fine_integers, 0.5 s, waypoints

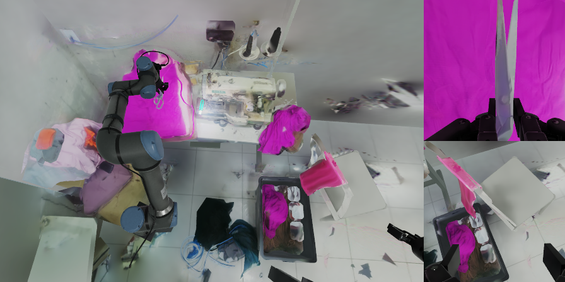R 378 -536 409, 47 1 -88, -1 -100 -1, 88. L 707 718 136, 15 1 -99, 46 -89 6, 20. Camera 100 116 1325, 34 14 -93, 39 -92 0
37827,-53598,40939,-30373,188,-7604,8756,70700,71787,13597,30162,7436,2286,2021

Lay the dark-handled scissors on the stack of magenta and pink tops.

37827,-53597,40942,-30372,188,-7604,8760,69834,72520,11107,30129,7581,2210,0
